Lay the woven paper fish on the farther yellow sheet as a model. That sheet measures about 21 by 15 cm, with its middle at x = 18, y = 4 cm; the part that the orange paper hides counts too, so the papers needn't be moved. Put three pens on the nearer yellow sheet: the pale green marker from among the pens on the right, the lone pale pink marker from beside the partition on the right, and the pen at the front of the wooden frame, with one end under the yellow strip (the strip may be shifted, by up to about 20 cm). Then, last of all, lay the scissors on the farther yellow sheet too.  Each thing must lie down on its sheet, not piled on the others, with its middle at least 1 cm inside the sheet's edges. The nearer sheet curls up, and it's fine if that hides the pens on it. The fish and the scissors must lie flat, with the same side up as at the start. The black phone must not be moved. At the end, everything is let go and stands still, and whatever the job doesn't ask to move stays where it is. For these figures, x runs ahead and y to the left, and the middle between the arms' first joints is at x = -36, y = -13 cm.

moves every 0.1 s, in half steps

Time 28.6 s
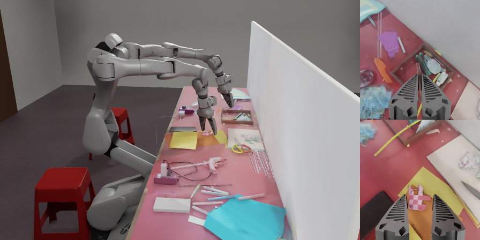C520 R542697737518597518571500430087e478593665 L587680813537592509556485419008e479572804

R490506500
R493504500
R497502498
hold
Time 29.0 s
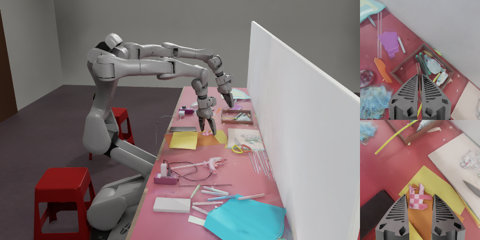C520 R541697736517597518572500430087e478593664 L587680813537592509556485419008e478572805

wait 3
R499478502 L487500480500512500493
R500456500 L476500462500522500493
R500426470498498499500 L453500429500542500493
R499408439498496499500 L436502406500556500493
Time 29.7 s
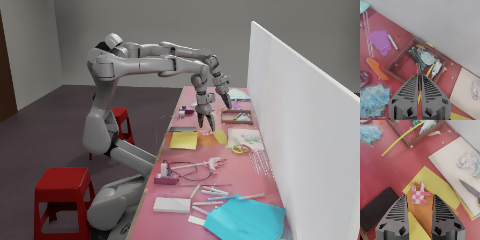C520 R539689734516597518573501431087e480589659 L581679802539592501537485408008e473571810

R497434395497494500494 L424502392500562500493
R493466367494494501494 L421502390500564500493
R488488353494494501491 L420502387499566502493
R488492353494494501495 L420502387499564502493
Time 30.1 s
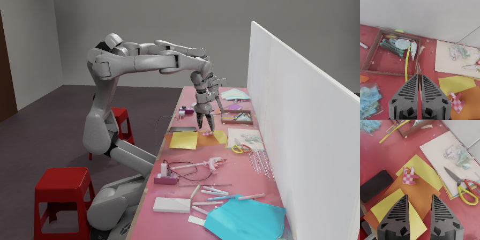C520 R535683710514598516576500435077e482581636 L566680779535592484493486401008e466570816

R486492356496494502492 L420502387500564500493e484508511
R484492360495492504495 L420502387500566500493e494512505
R482492358495492504493 L410518387501566506493
R479492359495494504500 L409516386501564506493
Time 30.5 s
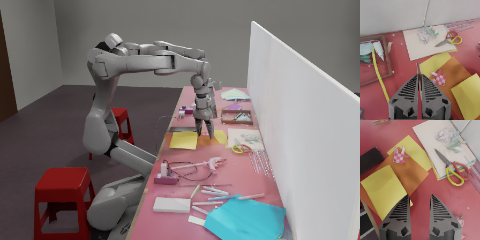C520 R531683683510599513581500441067e477577615 L551680757525592471450486414008e465571816

R479492359496494502493 L415506380499566502493
R480492361496494502500 L418504380499566502493
R478490363496494502493 L418504380499566502493
R480490364496494502495 L421500380500566500493
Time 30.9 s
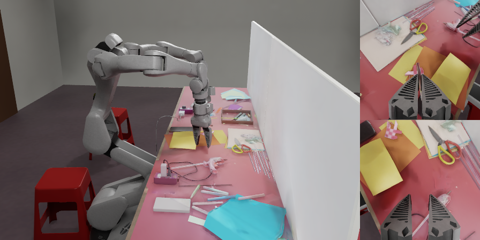C520 R526683654507599510584499445058e466575598 L535681735508593463417486445008e470571812

R484488370496494502492 L422498378500566500493
R485486371497494500495 L422498378498566499493
R487484372497492500493 L427500384498568499493
R487484375497492500500 L431504392500568500493
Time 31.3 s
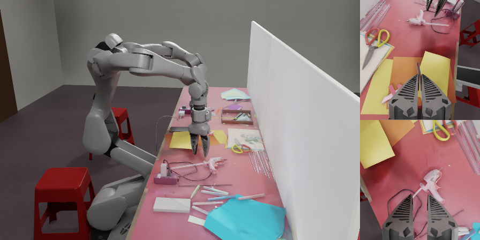C520 R520684627503600506587500450048e453571587 L520682713491593464402486488008e479570803

R489484376497492500493 L443516409499552502493e546516439
R489484376498492499500 L457528427497534500493e535528451
R491484373498492499493e432514464 L467558460499516502493
R489484372498492499495e436524469 L482572484
